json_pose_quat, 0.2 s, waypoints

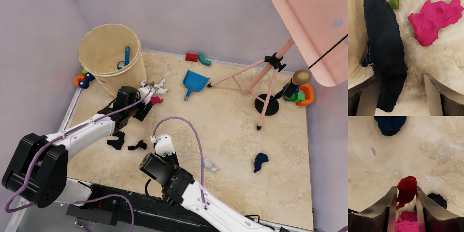R 175 33 67, 42 20 -89, 45 -89 1, 25. L 411 223 26, 65 -13 -75, -42 -88 -21, 60. Camera 150 5 751, 32 7 -94, 19 -98 0
{"right": {"position": [0.175, 0.033, 0.067], "rotation": [0.049, -0.945, -0.224, -0.233], "gripper": 0.025}, "left": {"position": [0.411, 0.223, 0.026], "rotation": [0.023, -0.904, 0.243, -0.352], "gripper": 0.060}}

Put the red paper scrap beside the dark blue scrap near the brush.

{"right": {"position": [0.183, -0.109, 0.077], "rotation": [0.038, -0.953, -0.192, -0.232], "gripper": 0.000}, "left": {"position": [0.324, 0.145, 0.086], "rotation": [-0.004, -0.921, 0.258, -0.293]}}
